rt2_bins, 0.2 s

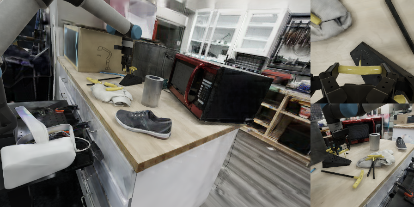R 654 303 106, -2 -11 -99, 15 98 -11, 77. Camera 136 -660 325, 62 69 -37, 78 -60 19

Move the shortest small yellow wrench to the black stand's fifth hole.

0 128 129 139 128 128 128 145
